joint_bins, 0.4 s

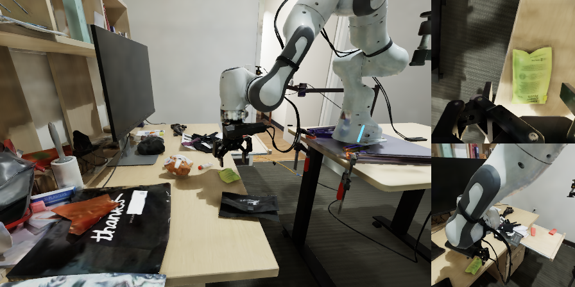R joints 34 40 -21 -112 25 146 76, 582 133 55, -4 1 -100, 98 19 -4, 88. Camera 740 813 397, -12 -93 -35, -99 13 0

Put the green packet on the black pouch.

129 128 127 128 127 128 129 254
